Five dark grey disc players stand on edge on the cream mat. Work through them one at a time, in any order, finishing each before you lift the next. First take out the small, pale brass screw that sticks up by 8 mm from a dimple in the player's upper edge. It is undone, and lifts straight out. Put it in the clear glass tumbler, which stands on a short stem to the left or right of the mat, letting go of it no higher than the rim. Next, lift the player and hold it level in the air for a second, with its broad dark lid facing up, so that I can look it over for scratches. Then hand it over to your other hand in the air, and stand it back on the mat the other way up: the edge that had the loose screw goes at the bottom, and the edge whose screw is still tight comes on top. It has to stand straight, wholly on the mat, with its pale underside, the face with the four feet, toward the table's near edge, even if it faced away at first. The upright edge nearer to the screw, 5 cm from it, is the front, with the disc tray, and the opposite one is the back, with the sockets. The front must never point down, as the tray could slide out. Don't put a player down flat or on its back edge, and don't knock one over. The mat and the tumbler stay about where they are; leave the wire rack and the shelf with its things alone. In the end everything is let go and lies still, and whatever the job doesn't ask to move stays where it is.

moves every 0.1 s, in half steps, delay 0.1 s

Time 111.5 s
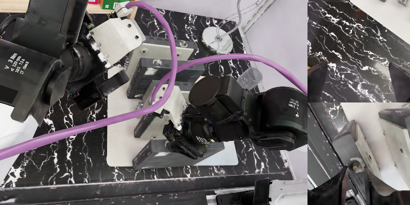C558 R546625294456588518532496595022 L496607322539568562566526430086

R500514498
R500514498
R500512498498500496478
R500506500498500496478
R502506498498500498488
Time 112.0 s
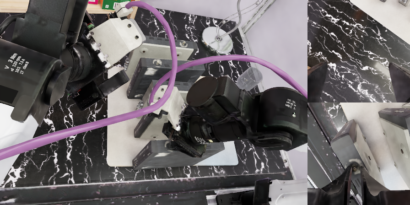C558 R546626294457588519532496595009 L496607322539568562566526430086

R502506498
R500480498501500506500
R496452500504500515500
R502422500505502525497
R506392501508502533497
R536390522506514533497 L503502494496500502500
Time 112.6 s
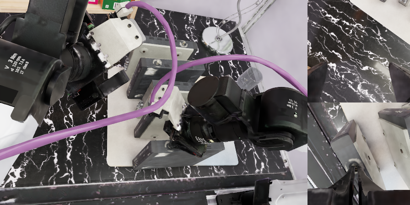C558 R546624294455587519532496595004 L496607322539568562566526430086

R563406545501528526497 L505504490492500503500
R605440586498548514497 L541506474481508506488
R633466611496560504497 L579506462473518507488
R645482623496566500497 L630506448465532510478
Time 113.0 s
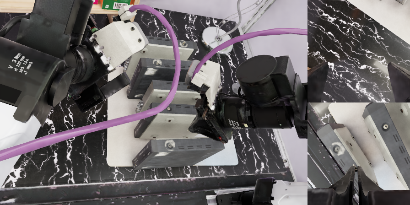C558 R556612303450581530548497588004 L499607320540571558563525426079

R652488621496568500497 L658512437458538514486
R647498623498568500497 L669518426458540517485
R645502627500566500497 L670522420458538519493
R645504629502564502497 L662526419464532520495
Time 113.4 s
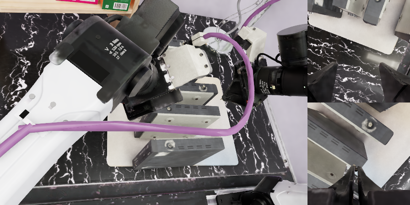C558 R580611326467582547580497560004 L527607312549580534539514409058

R642504632504564504497 L660528421468528521500
R644506639507562507497 L634544434476522521500
R643500643513562507497 L610558448481516524500
R645498647519558506497 L556570466485506525500
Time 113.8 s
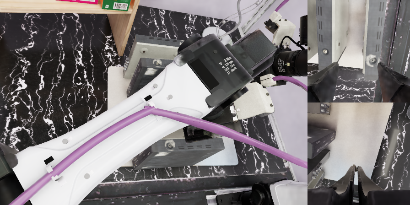C558 R605617345489585552597498524004 L555612300548587512518504402056

R646498651524556505497 L522570480487500525500
R643516648522550500497 L499546492492496517500
R641532648521542496497 L490528495494496513500
R605558622515528494497 L490522495495496511500
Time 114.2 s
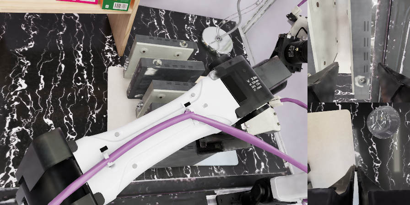C558 R628625364504584554600498495004 L561619298542591507514501401056

R574576597511518493497 L490522495495496511500
R538548560511508495497 L490522495495496511500
R518524534508504497497 L490522495495496511500
R514498520508502499497 L490520495495496510500
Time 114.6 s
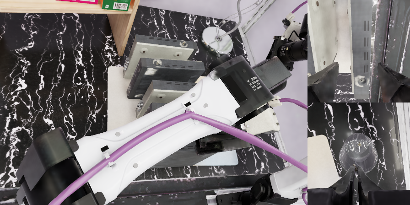C558 R638639376511585552599496486004 L561620297541591506515500401056

R512486515510502497497 L492512495497498508500
R511488513508502499497 L496504498
R509488511506502499497
R509488509506502499497
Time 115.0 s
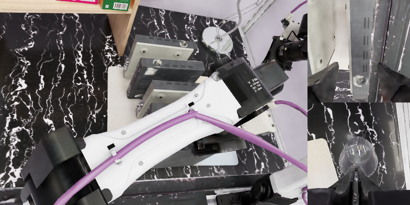C558 R638639377511584553599496486004 L560622297537593505516499401056

R509488507506502499497
R509488507506502499497 L502494500
R507490507 L502494500
R506492503 L502496500
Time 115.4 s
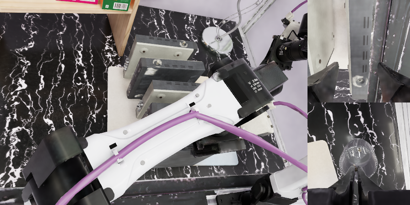C558 R639639378511583554599496485004 L559622297536593505516499401056

R506492501 L502494500
R504494500 L502496500
R502494498 L502496500
R500494500 L502496502
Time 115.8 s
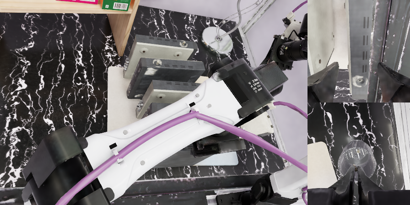C558 R639639378511583555599496485004 L559622297536593505516499401056

R500494500 L502496502
R500494500 L502496502
R500494500 L502496502
R500494500 L502496502
R500494500 L502496502
R500494500 L502496502
R500496500 L502496502
R500496500 L502496502
R500496500 L502496500
R500496500 L502496500
L502496502
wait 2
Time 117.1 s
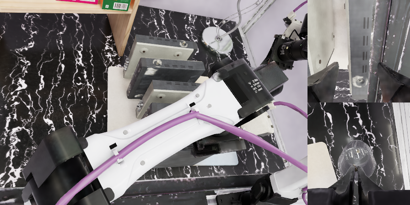C558 R639638378512582555599496485004 L560622297536593505516499401056

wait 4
R502514504502500500497 L500512502500500502500
R503530510504500498497 L500522502501500506500
R501556508 L500538502501500512500
R500580504 L498554502500500516500
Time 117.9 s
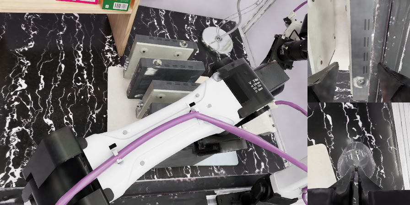C558 R640639379512582556599496485004 L560622297537593506516500401056

R500578498498500500497 L496576500498500522500
R500568498498500500497 L494594497495500526500
R500546504 L490600495493500527490
R500538502 L491592493491500525490
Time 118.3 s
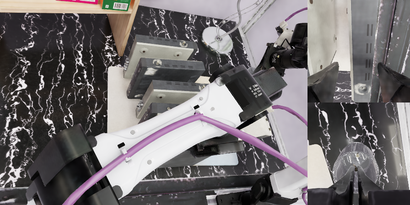C558 R639647378512582556599496485004 L561627298533594507516502401054

R500530502 L491566493494500519493
R500530500 L491548493494500515500
R498532496494500501497 L489538493496500514500
R498532496492500501497 L489536491494500513500
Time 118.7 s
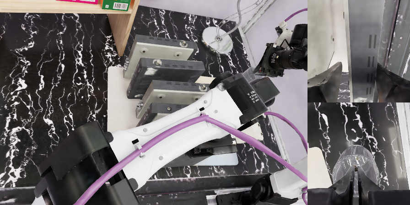C558 R640648379512581558599496484004 L561632298528596505516501401046

R499530494492498501514 L489536491494500513500
R498524496494498501511 L489536491494500513500
R497514490492500501509 L489532491495500511460
R497502488492500501500 L489522493497500510460
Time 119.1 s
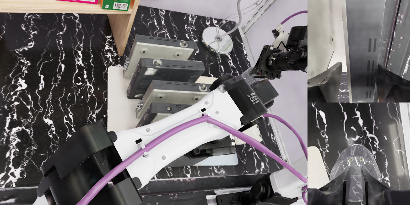C558 R639651378512582555599496485015 L561634297526596504515500401040

R491458491498494504500 L492510497498500504467
R485418492499490506500 L492510499498500504468
R467388490515472510500 L494492501500500500468
R451366489531454513500 L496474500503500494468
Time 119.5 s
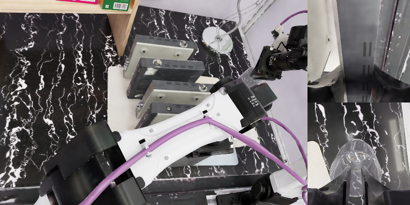C558 R639649377510584553599497486015 L561635296525597503515499401033

R431366464541438513500 L499452492497496488490
R419372449547426509500 L500432482492492483490
R403392445550420503500 L496420467479480476490
R396402454554414500500 L492408449465468470490
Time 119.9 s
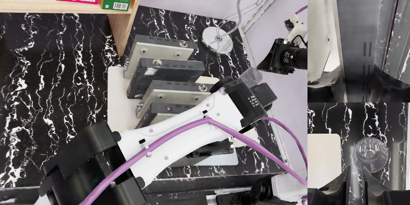C558 R632632372493574567600501510015 L561635296525597503516499401033

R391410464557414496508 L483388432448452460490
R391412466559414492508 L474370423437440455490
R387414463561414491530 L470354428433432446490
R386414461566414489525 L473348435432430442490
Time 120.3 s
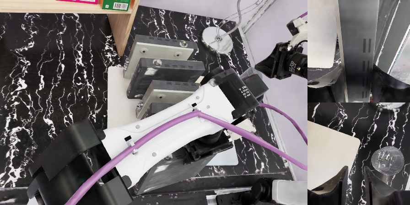C558 R620623365469558575590493543026 L557630289534594490537477410031

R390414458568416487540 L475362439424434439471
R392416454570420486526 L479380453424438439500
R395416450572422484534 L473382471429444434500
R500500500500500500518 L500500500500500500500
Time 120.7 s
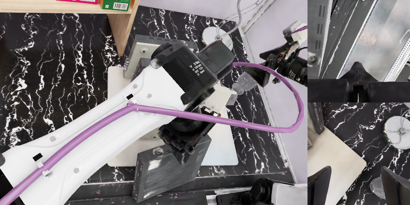C558 R608615359446540574569472566073 L550615282559578479556442441000

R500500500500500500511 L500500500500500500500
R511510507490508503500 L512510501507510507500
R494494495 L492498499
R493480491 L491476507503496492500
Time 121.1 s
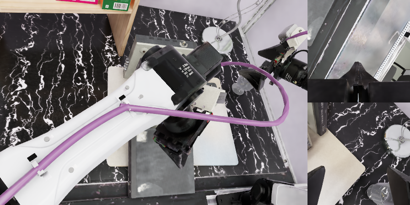C558 R607616359444540573566469568087 L550617281559577476558439446000

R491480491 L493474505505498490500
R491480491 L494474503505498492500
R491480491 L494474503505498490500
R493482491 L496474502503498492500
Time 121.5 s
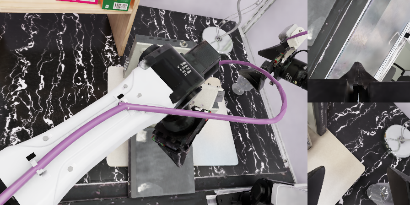C558 R607616359444539573566469568087 L549617281559577477558439447000

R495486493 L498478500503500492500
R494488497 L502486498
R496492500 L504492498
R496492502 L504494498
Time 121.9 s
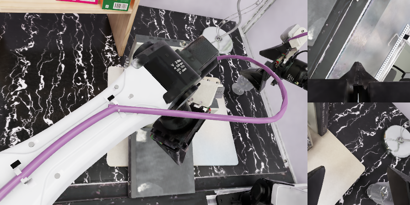C558 R606615358444539573566468568087 L549614282561576479558439446000

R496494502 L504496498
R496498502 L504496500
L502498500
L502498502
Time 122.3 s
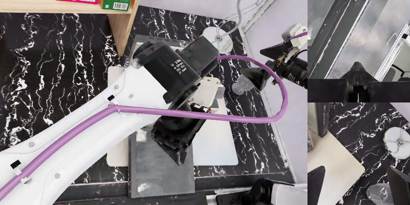C558 R606614358443538573566468568087 L549614281562575478557438446000

hold
hold
hold
hold
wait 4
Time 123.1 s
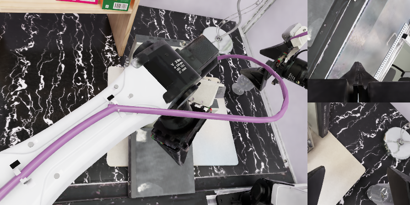C558 R606614358443538573566469568087 L549614281562575478556438446000

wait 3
L499512510493494489500
L496522520488488477500
L467554543482472464514
L440576556477460457514
L422580570480450447540
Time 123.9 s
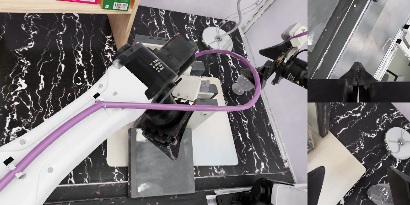C558 R606614358443538573566469568087 L545620286570568480555430455006

L421572578488448442531
L421578580494450441540
L419582580498450443532
L438588566503460456539
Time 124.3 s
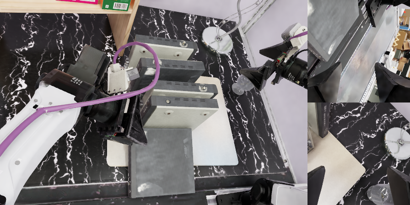C558 R606614358443538573566469568087 L529636298587549500549414482056

L456592552503468470523
L493576527504484482511
L515560510503494488500
L524540503505500492500
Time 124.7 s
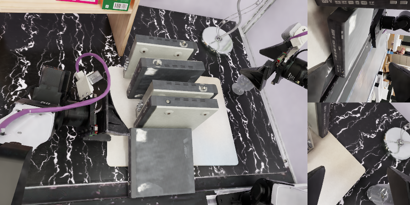C558 R606614358443538573566469568087 L522650306591538516540409492086

L525534497503502494500
L524528487
L519526478494504497500
L513520475492502499500
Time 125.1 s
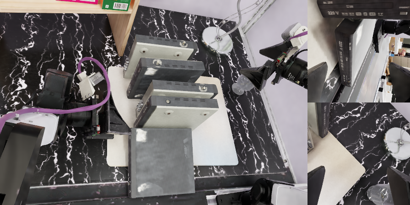C558 R606614358443538573566469568087 L524654308592535518537408489086

L511518477492502499500
L509518475492502501500
L507520475492502501500
L507520475490502501500
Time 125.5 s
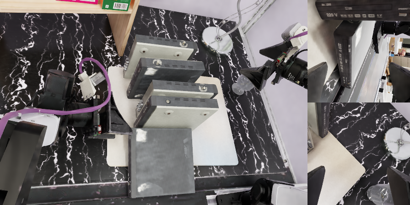C558 R606614358443538573566469568087 L525654308592534518537408488086

L507520475490502501500
L504518478490502501500
L503512488
L500504496
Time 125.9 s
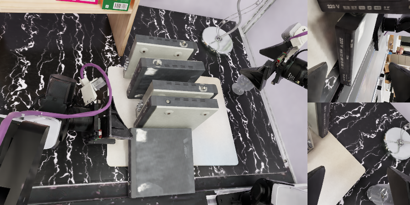C558 R606614358443538573566469568087 L525656305592535515537407491086

hold
hold
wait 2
L502504500504498500500
L506510501506498503500
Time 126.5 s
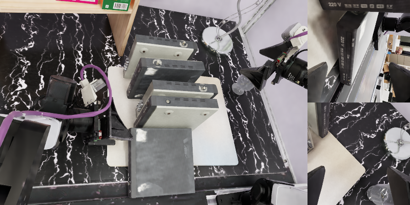C558 R606614358443538573566469568087 L525656305592535515537407492086

L510512499508498503500
L510512503508496503500
L510512505510496501500
L509512507510496501500
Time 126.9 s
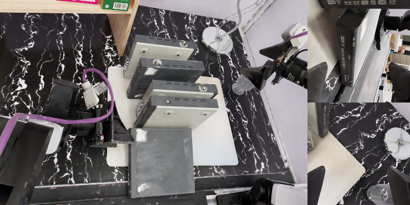C558 R606614358443538573566469568087 L527658303592535516537408489086

L511510507510496501500
L513506507510496501500
L513504509510496501500
L513504509510496499500
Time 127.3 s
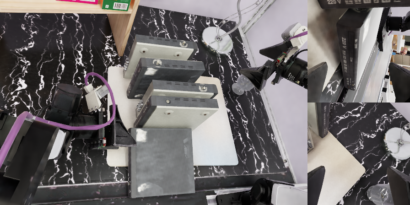C558 R606614358443538573566469568087 L529659302592535517537408487086

L515502512508496499500
L517504512506496499500
L521500514504496498500
L522500517504496498500
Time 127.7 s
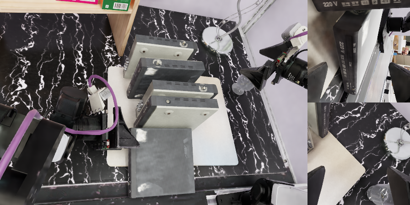C558 R606614358443538573566469568087 L531660302593534517536408485086

L526498519504494496500
L530496523506494497500
L533494526506494497500
L535490528508494497500
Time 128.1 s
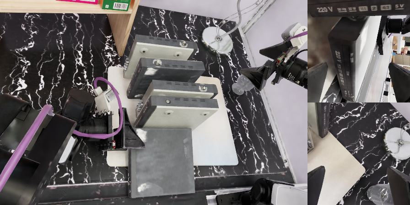C558 R606614358443538573566469568087 L535661302593533517535408485086

L535488530508494497500
L537486532508494497500
L535486530508496497500
L533486526508498497500
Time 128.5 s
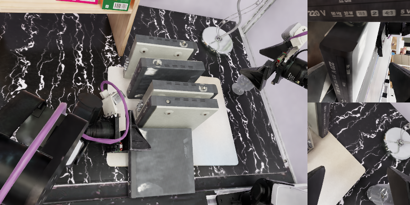C558 R606614358443538573566469568087 L540662302593533516535407486086

L523486527510498497500
L515486526510498497500
L511484529510496497500
L509484529510496497500
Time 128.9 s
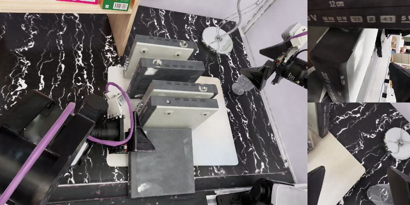C558 R606614358443538573566469568087 L542662301593533515535407486086

L509484529510496497500
L509484529508496497500
L507486525508496497500
L504492517
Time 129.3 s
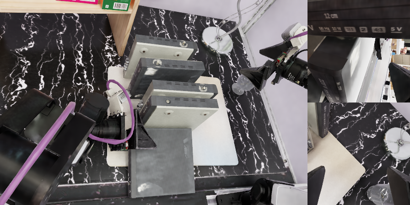C558 R606614358443538573566469568087 L543661303593531517534407483086

L501500506
hold
hold
hold
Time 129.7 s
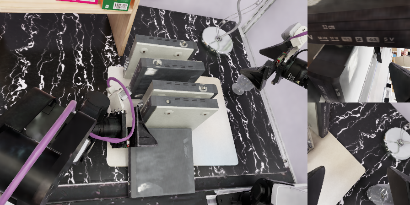C558 R606614358443538573566469568087 L544660305593531519534408482086

hold
L502490496500504496493
L507482493503508492493
L499480490504508484479
L493476489504510478483
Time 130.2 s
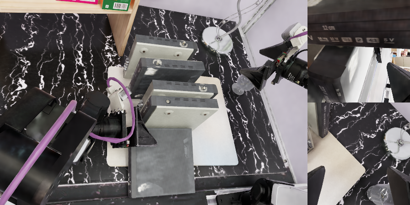C558 R606614358443538573566469568087 L544660305593530519533407483078

L491472487505512472473
L488468485505512470483
L486472482505512474473
L488476481504510480483
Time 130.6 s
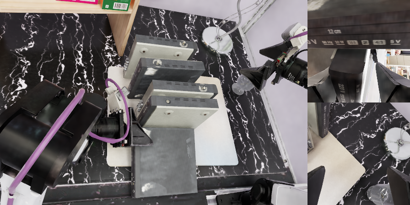C558 R606614358443538573566469568087 L544661306596523518526405483048

L490474481504510486474
L492474481505510489484
L492478481503508492473
L492482483503506494474
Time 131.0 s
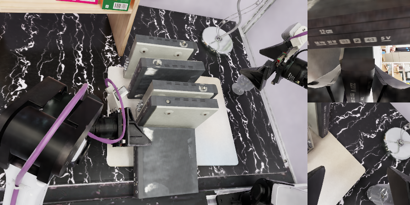C558 R606614358443538573566469568087 L544659305597517516520404480033

L492482485501506494467
L492480485503506492467
L492474483501506492467
L492468481499506494490
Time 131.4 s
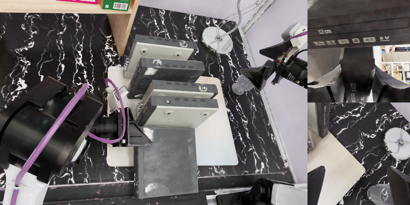C558 R606614358443538573566469568087 L544658305597517515519404481033

L494458479501506494490
L495446475501508492490
L497434472501508492490
L500424468501508492490
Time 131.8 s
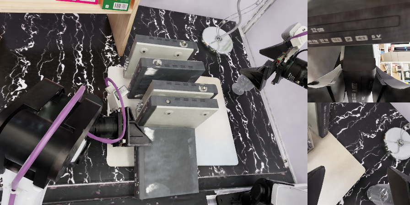C558 R606614358443538573566469568087 L543657305597517515519404481033

L500420464501506494490
L500422462499506494490
L498434462496504498490
L496448461492502499490
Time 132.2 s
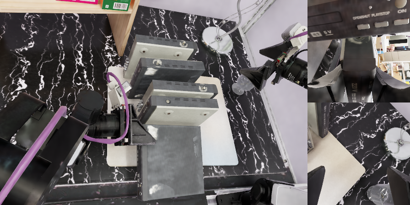C558 R606614358443538573566469568087 L544648303598515515519404478033

L494454463494502501490
L494454463
L495460469500502498490
L497468475
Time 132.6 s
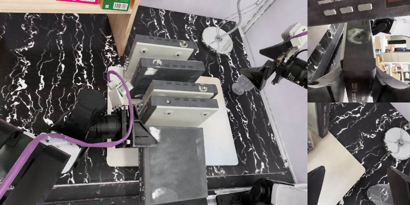C558 R606614358443538573566469568087 L543643300597518516521404481033

L496478479502504496490
L498480482503504494490
L498476484505506492490
L500472484505506490490
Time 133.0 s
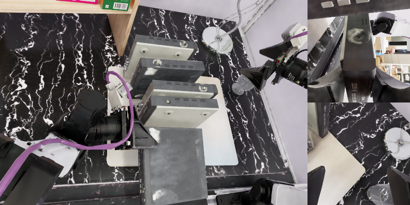C558 R606614358443538573566469568087 L543643299596520517523404483033

L502470486507506491490
L501472488507506491490
L503478490505506492490
L503488492502506496490
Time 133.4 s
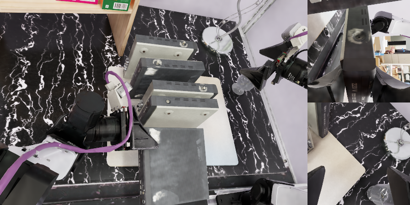C558 R606614358443538573566469568087 L543640298597518517521404481033

L501496494
hold
hold
hold
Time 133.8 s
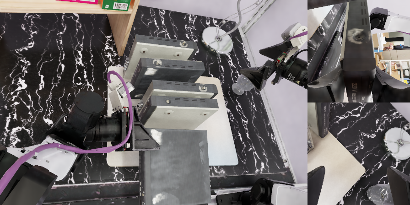C558 R606614358443538573566469568087 L543639297598516515519404479033

L500504504
L500504504
L500496500494498503490
L498490498489498505490
L497460494487498505490
L497434492487496505490
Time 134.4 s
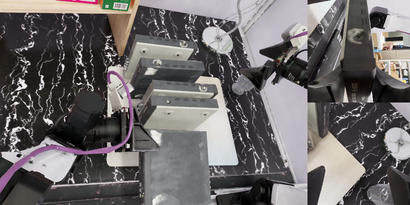C558 R606614358443538573566469568087 L542638295597517514520404481033

L496398496490492503490
L496374500492488501490
L486356515492474497490
L479350526490464495490
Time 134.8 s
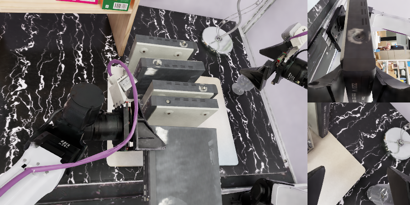C558 R606614358443538573566469568087 L541622292598515516518404480033

L464354554491444489490
L453358581492428481490
R498496500509496495500 L442372606495414473490
R494492501517492490500 L434378622498406468490
